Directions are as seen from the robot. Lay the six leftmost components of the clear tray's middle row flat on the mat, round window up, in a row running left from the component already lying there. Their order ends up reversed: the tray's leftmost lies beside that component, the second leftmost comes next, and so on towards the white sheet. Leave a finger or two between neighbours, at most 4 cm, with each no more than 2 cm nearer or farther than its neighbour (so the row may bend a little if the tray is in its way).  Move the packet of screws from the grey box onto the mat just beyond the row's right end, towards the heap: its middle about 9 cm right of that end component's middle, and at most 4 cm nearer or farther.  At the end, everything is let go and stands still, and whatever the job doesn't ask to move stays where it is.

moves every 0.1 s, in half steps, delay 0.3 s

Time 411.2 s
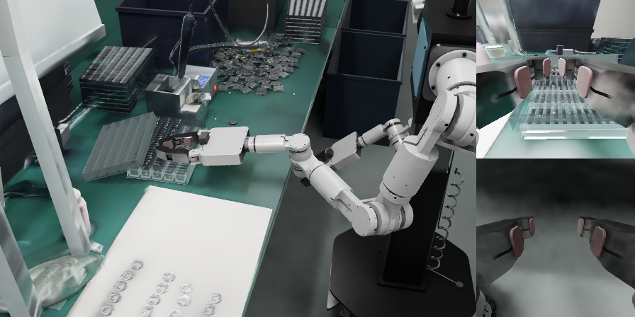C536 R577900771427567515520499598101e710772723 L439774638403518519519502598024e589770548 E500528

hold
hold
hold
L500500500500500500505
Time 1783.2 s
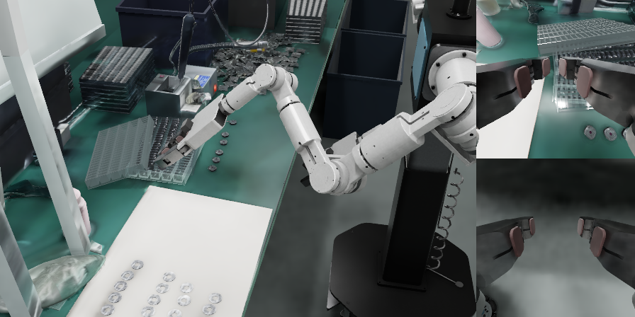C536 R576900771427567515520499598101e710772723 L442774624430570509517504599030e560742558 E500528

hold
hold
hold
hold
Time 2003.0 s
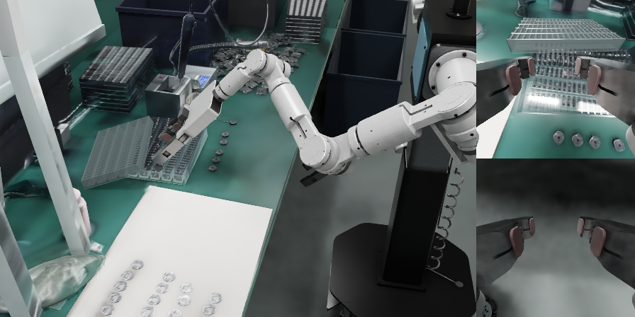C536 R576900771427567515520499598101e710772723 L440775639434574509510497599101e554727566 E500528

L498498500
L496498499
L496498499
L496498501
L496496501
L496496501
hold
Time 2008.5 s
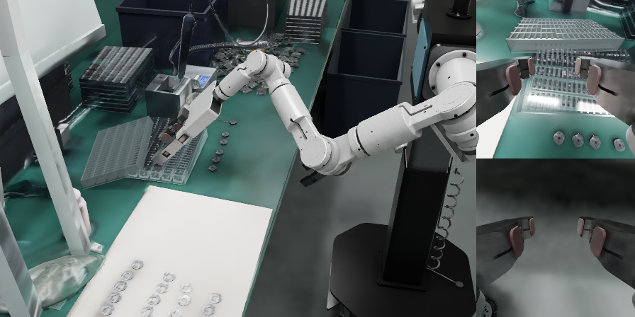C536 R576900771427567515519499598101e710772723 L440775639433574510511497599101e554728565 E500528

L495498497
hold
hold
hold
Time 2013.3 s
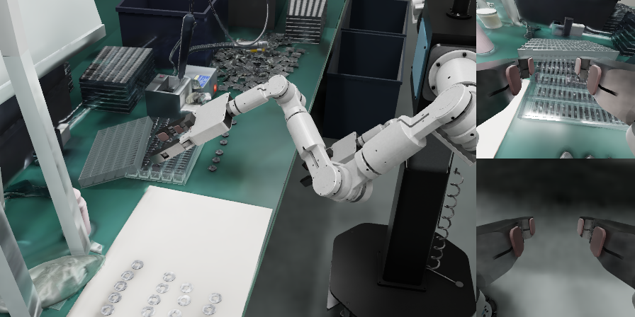C536 R576900771427567515519499598101e710772723 L438772636418556511511496599101e563745558 E500528

L500502502
L505504503500500502500
L505504505
L505506505e518518511
L502502502500500502500e519520513
L505504505
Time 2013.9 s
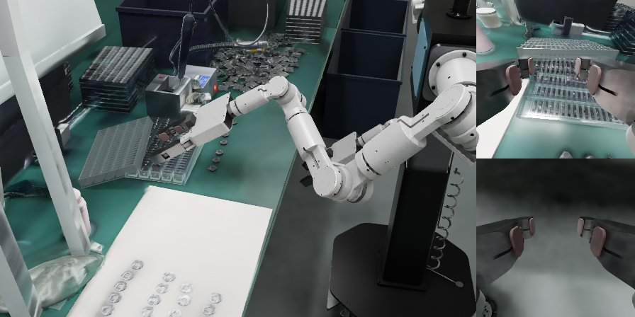C536 R576900771427567515519499598101e710772723 L438772637417555511511496599101e564747558 E500528

L505506503
L505504503
L505504503500500502500
L505504503e513514506
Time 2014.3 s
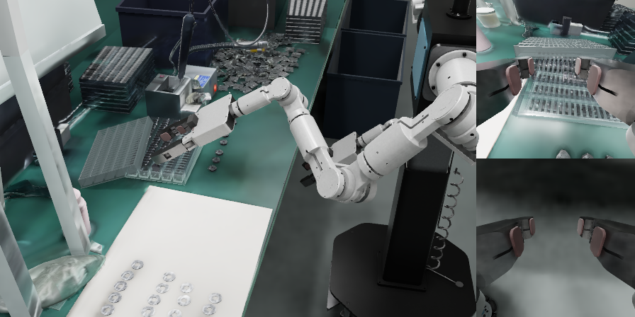C536 R576900771427567515519499598101e710772723 L439773638417555511511496599101e566749560 E500528

L505504503
L503502504500500502500
L502502502
L505506503
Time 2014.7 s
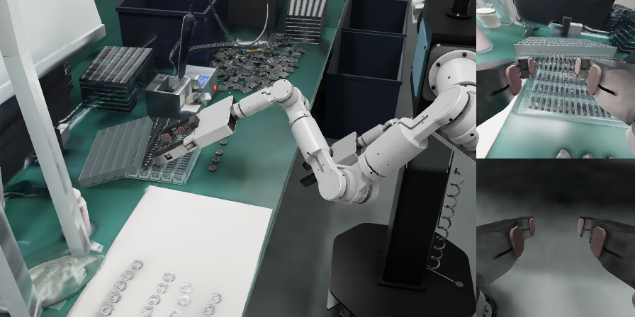C536 R576900771427567515519499598101e710772723 L440774639416554511511496599101e567750560 E500528

L503504504
L503504504
L502504502
L500504500
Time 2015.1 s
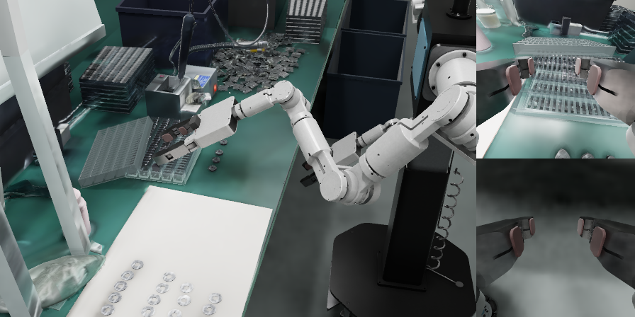C536 R576900771427567515519499598101e710772723 L440774639416553511511496599101e568751560 E500528

hold
hold
hold
hold
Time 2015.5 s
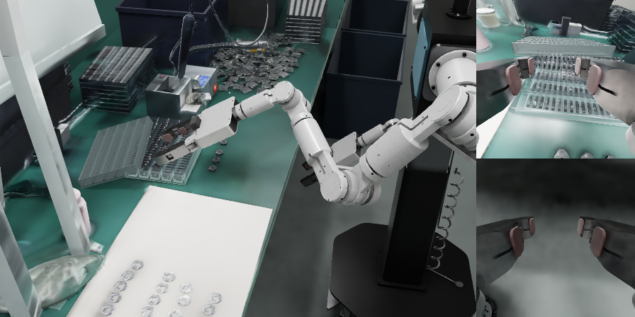C536 R576900771427567515519499598101e710772723 L441775639416553512511496599101e568751560 E500528

L500502500
L500504500
L502504500
L500504500
L500504500
L500504500
L498504500
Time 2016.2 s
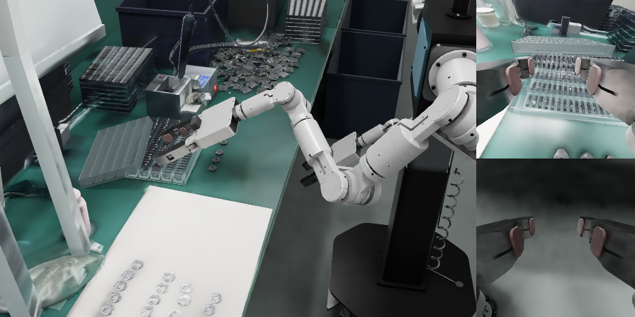C536 R576900771427567515519499598101e710772723 L441775640416553512511496599101e569752560 E500528

hold
hold
hold
hold
L498502500
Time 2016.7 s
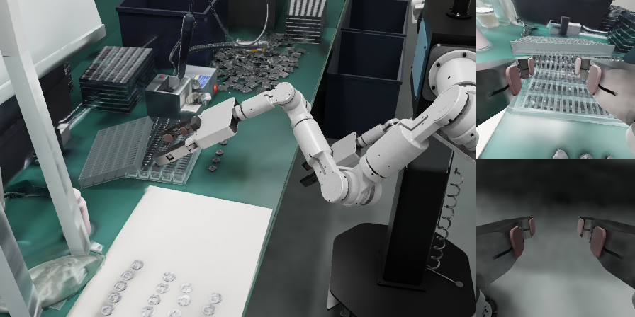C536 R576900771427567515519499598101e710772723 L441775640416552512512496599101e569752560 E500528

L496502501
hold
L496500499
hold
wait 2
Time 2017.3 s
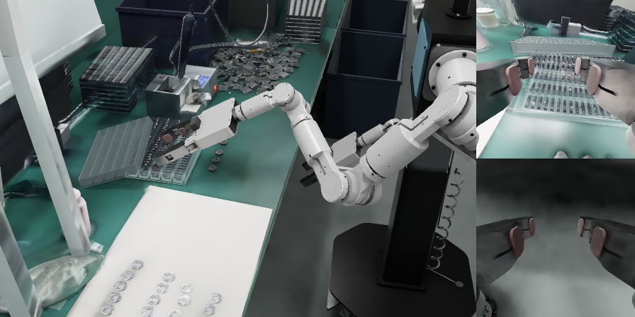C536 R576900771427567515519499598101e710772723 L440775640416552512512496599101e569752560 E500528

hold
L500502500
L502502498
L501500496
L499500496
hold
L498500498
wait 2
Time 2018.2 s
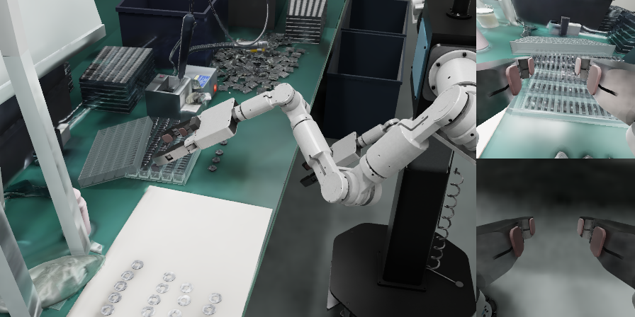C536 R576900771427567515519499598101e710772723 L440775640415552513512495599101e569753559 E500528

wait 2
L500500498
L499500496501500504500
L498498498502500508500
L500504498502500508500
L502504500502500508500
L502502500502500508500e527526501
L502502500502500508500e529526502
L504506499502500508500
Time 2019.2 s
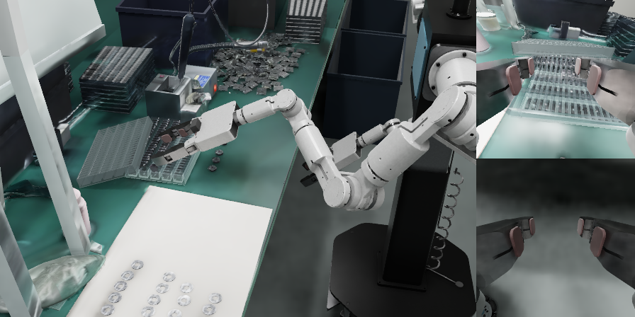C536 R576900771427567515520499598101e710772723 L439775639412546513512495599101e572756557 E500528

L502504498
L500504498
hold
hold
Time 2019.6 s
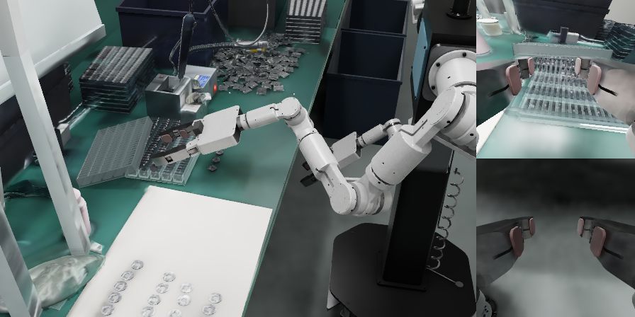C536 R576900771427567515520499598101e710772723 L440775639410542513512495599101e575759557 E500528

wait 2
L502500500501500506500
L502498500502500510500
L504504499500500510500
L504504497500500510500e531524500
L502502498500500510500e535526501
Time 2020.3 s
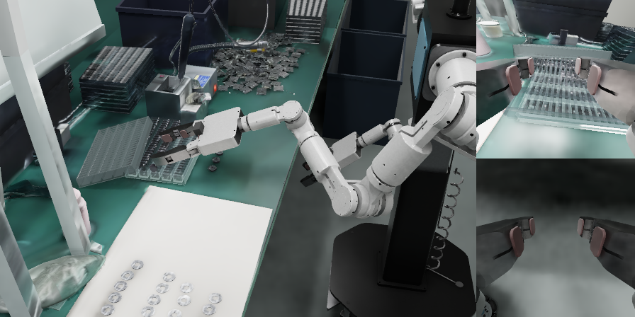C536 R576900771427567515520499598101e710772723 L440775639408537514512494599101e578761555 E500528

L503506495502498510500
L502504500501500506500
L502504500
hold
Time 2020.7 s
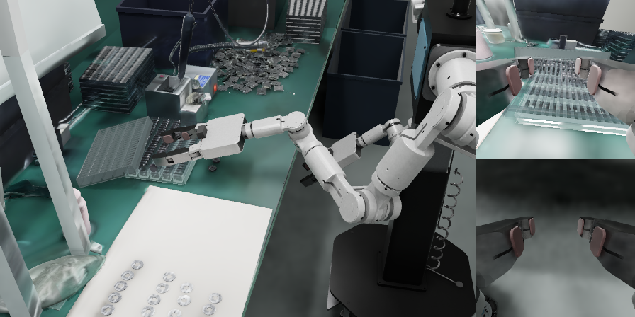C536 R576900771427567515520499598101e710772723 L440775639406530514513495599101e582764554 E500528

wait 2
L498500502501500504500
L498500502502500508500
L500502498500500508500
L500500500502500510500
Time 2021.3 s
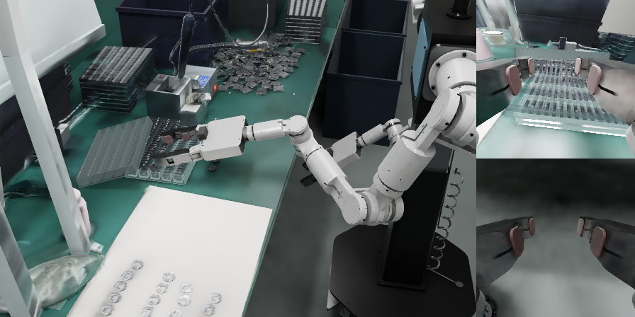C536 R576900771427567515520499598101e710772723 L440775639405528514513494599101e583766554 E500528

L500500500502500510500e525514501
L500502500500500510500e525514503
L502504502
hold
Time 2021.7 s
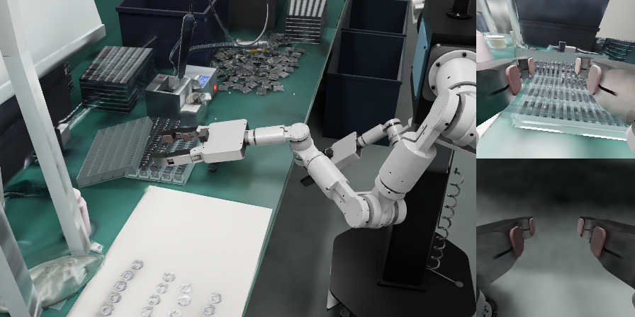C536 R576900771427567515520499598101e710772723 L440775639403522514514495599101e585767553 E500528

hold
hold
hold
L503500504
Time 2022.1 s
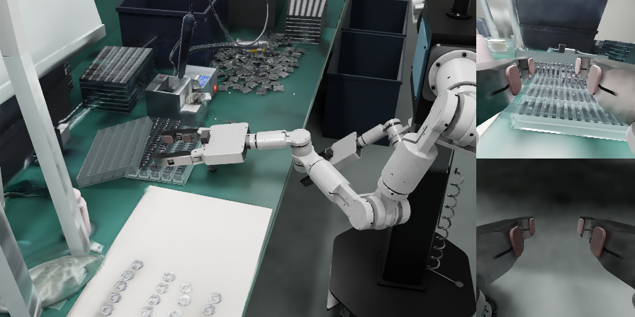C536 R576900771427567515520499598101e710772723 L440775639403519514513495599101e587769553 E500528

L505498503
L504496501
L505494503
L503492504
L502490502
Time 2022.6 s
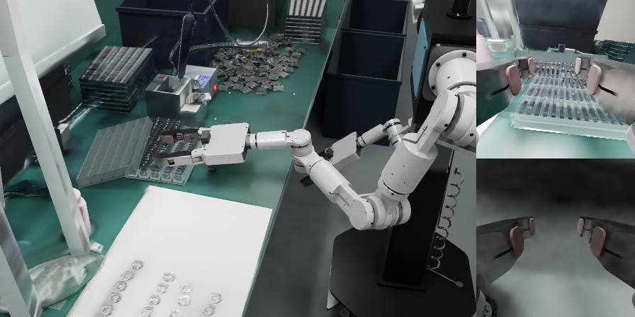C536 R576900771427567515520499598101e710772723 L440775639403519514513496599101e588769553 E500528

L502488502e508504509
L500486498e509504506
L499488496
L493492487499502504466
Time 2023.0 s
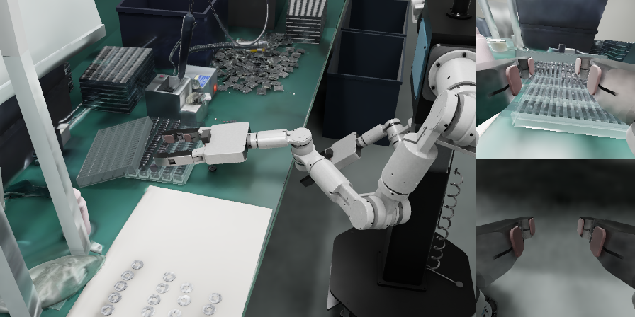C536 R576900771427567515520499598101e710772723 L441774640403520514513495599101e588769553 E500528

L488496480495506505466
L487500474493506505500
L487498476495506505500
L490500480495504503500
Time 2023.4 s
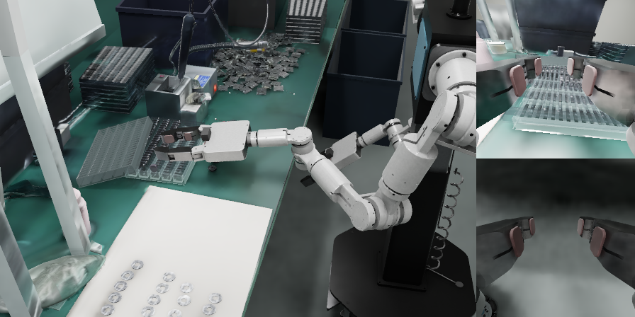C536 R577900771427567515520499598101e710772723 L440772638403518516516497599063e588769551 E500528

L494498489
L496500491498502502471
L497500486496502503471
L497502484
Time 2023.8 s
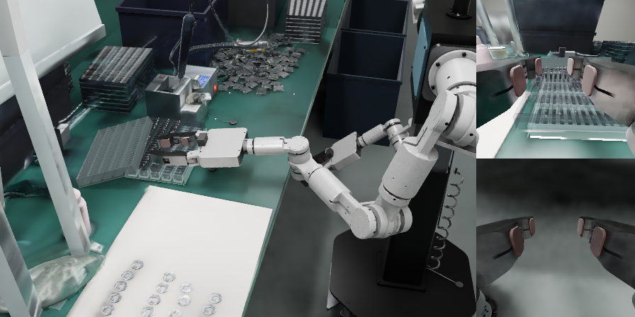C536 R577900771427567515520499598101e710772723 L438772634403516518518501598066e587769544 E500528

L497502486496502503508
L496502489
L496502489496500503500
L498500490
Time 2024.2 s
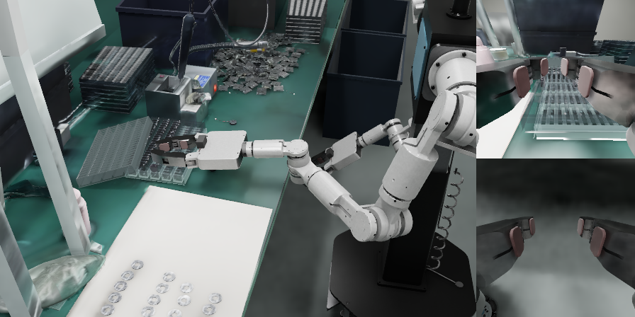C536 R577900771427567515520499598101e710772723 L437772632403515519520503598039e587769541 E500528

L498502492
L498502492498502502500
L499500494
L498502492
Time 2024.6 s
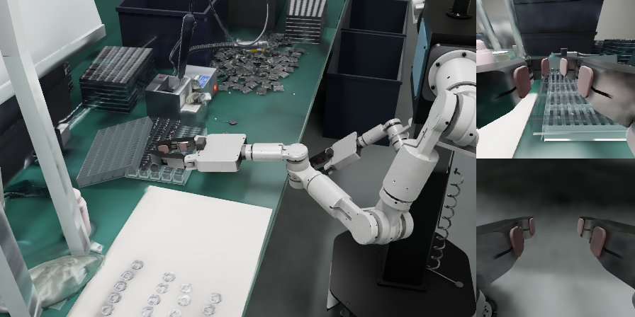C536 R577900771427567515520499598101e710772723 L436772629403514519520505598036e587769539 E500528

L499500494498500500500
hold
L500500500498500500496
L500504498
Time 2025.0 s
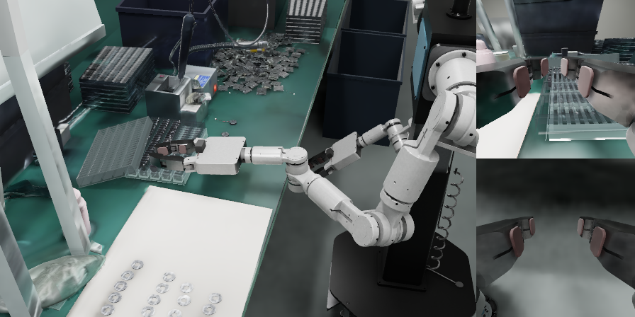C536 R577900771427567515520499598101e710772723 L436773628403513520521506598037e587769537 E500528

L500504498
L497504496500500502505
L498504498
L500504498
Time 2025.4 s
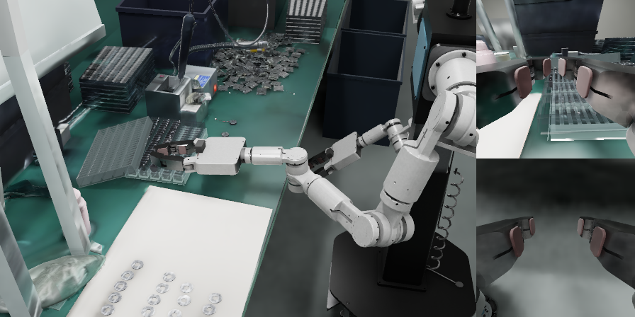C536 R577900771427567515520499598101e710772723 L436773627403513520521507598030e587769536 E500528

L500504500
L498506500
L498506500
L500504500498500500505
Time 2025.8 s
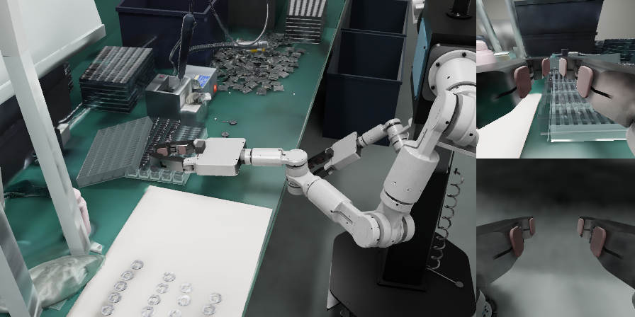C536 R577900771427567515520499598101e710772723 L436773627403512520521506598027e587769536 E500528

hold
hold
hold
L500500500500500500505
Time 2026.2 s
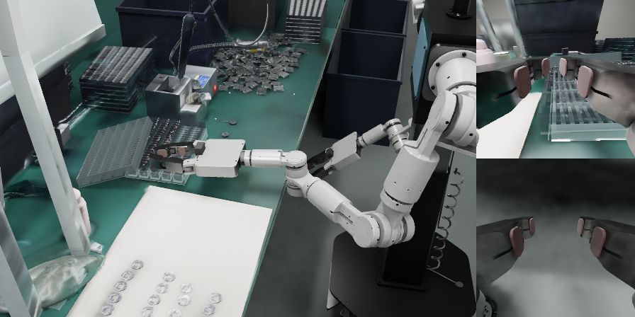C536 R577900771427567515520499598101e710772723 L436774627403512520521507598027e587769536 E500528

L500500500500500500505
hold
hold
hold
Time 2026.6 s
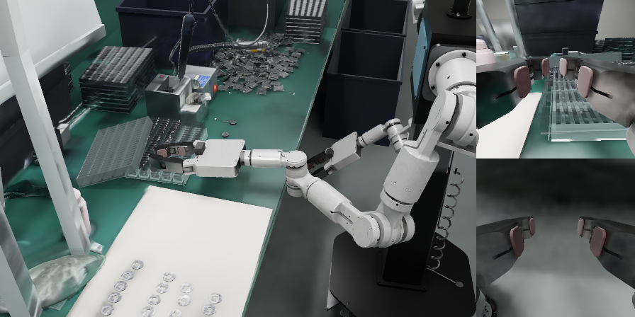C536 R577900771427567515520499598101e710772723 L436774627403512520521507598032e587769536 E500528

L500500500500500500505
L500500500500500500505
hold
hold
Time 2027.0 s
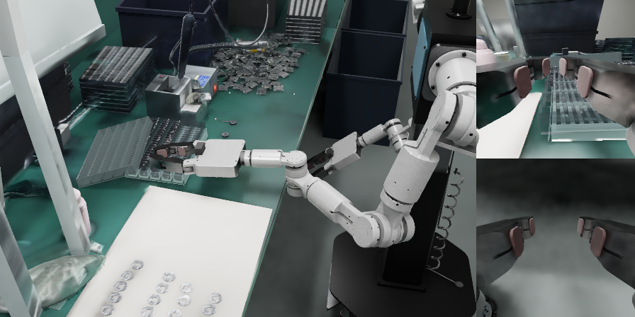C536 R577900771427567515520499598101e710772723 L436774627403512520521507598033e587769536 E500528

hold
L500500500500500500505
hold
hold
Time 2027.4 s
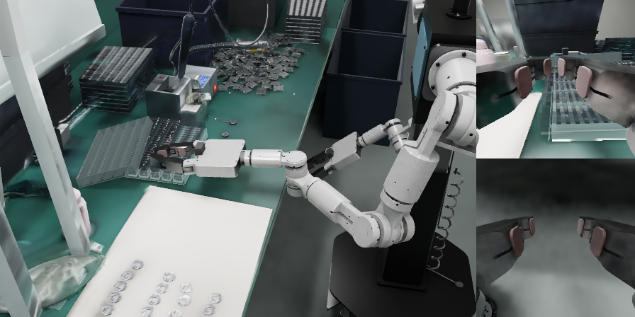C536 R577900771427567515520499598101e710772723 L436774627403512520521507598032e587769536 E500528

hold
hold
L500500500500500500506
hold
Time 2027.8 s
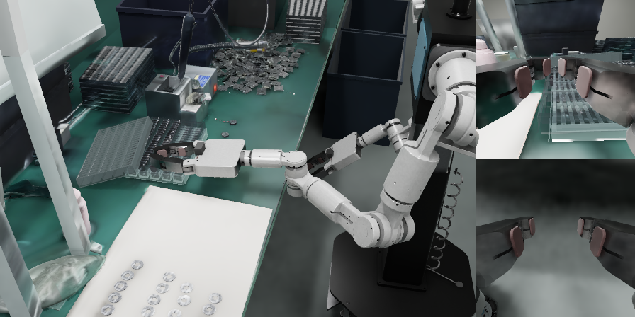C536 R577900771427567515520499598101e710772723 L436774627403512520521507598024e587769536 E500528

hold
hold
L500500500500500500505
L500500500500500500505
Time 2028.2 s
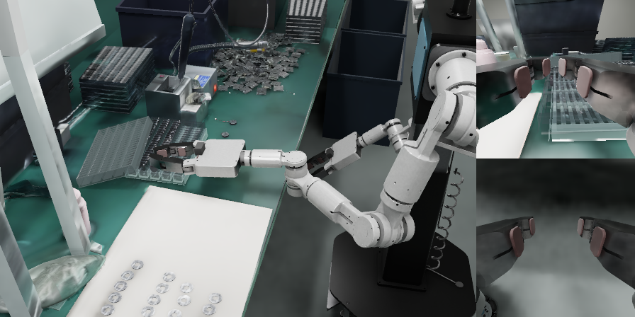C536 R577900771427567515520499598101e710772723 L436774627403512520521507598025e587769536 E500528

hold
hold
hold
L500500500500500500505
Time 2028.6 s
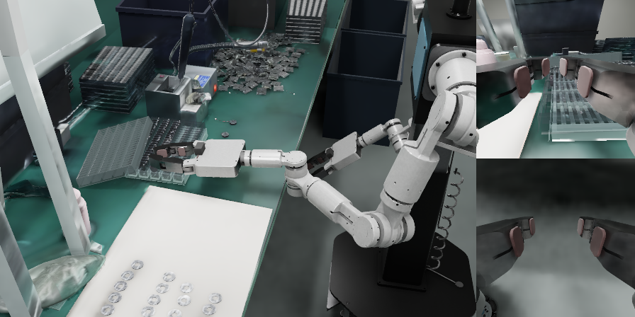C536 R577900771427567515520499598101e710772723 L436774627403512520521507598029e587769536 E500528

L500500500500500500505
hold
hold
hold
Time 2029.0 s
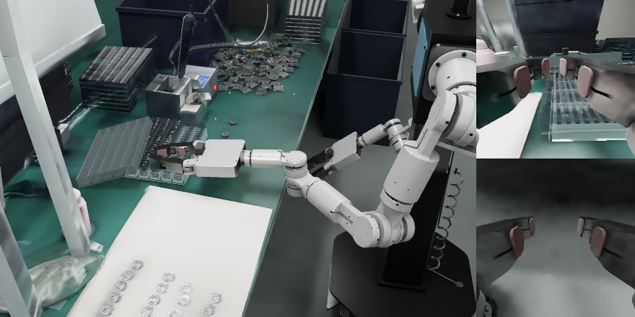C536 R577900771427567515520499598101e710772723 L435774627403512520521507598032e587769536 E500528

L500500500500500500505
hold
hold
hold
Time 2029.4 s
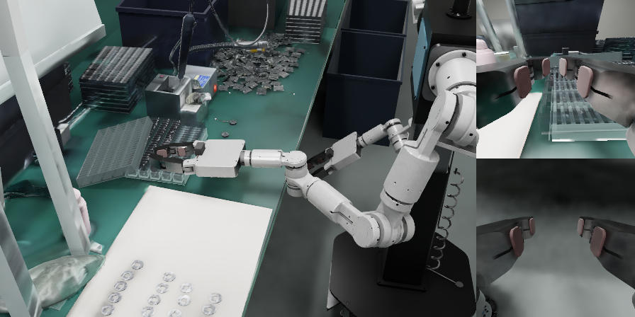C536 R577900771427567515520499598101e710772723 L435774627403512520521507598032e587769536 E500528

hold
L500500500500500500506
hold
hold
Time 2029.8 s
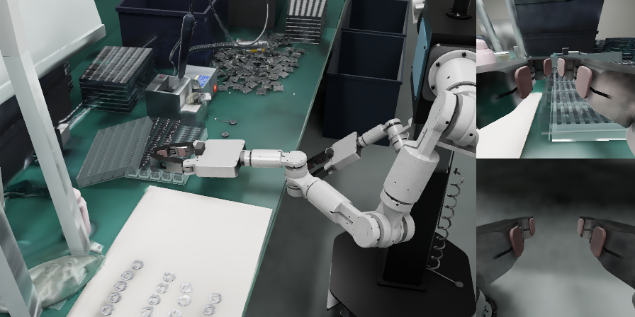C536 R577900771427567515520499598101e710772723 L435774627403512520521507598032e587769536 E500528

hold
hold
L500500500500500500506
hold
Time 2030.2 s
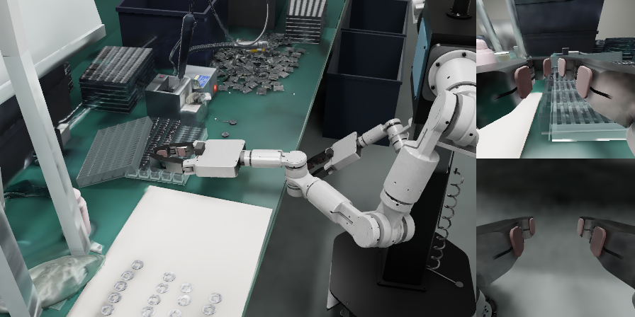C536 R577900771427567515520499598101e710772723 L435774627403512520521507598025e587769536 E500528

hold
hold
hold
L500500500500500500505
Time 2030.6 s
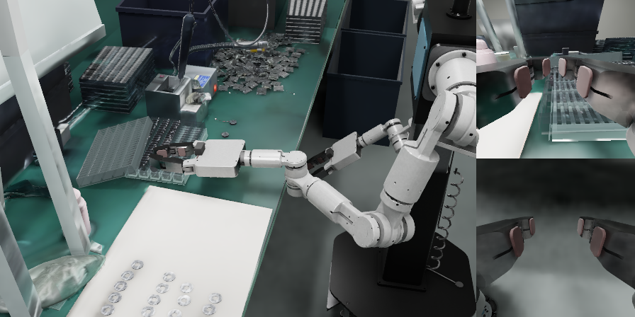C536 R577900771427567515520499598101e710772723 L435774627403512520521507598025e587769536 E500528

hold
hold
hold
L500500500500500500505
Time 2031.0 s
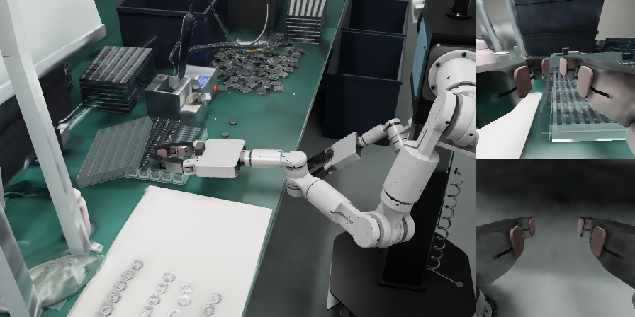C536 R577900771427567515520499598101e710772723 L435774627403512520521507598029e587769536 E500528

L500498500500500500505
hold
hold
L500500500500500500505
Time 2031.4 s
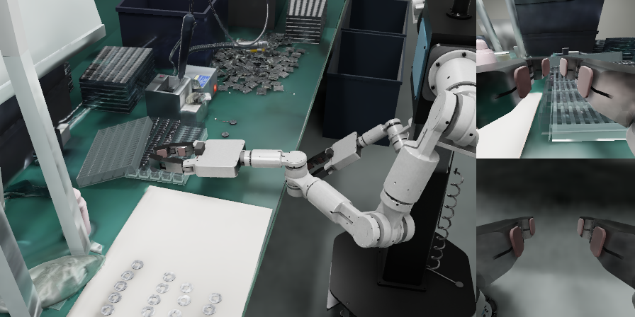C536 R577900771427567515520499598101e710772723 L435774627403512520521507598030e587769536 E500528

L500500500500500500505
hold
hold
hold
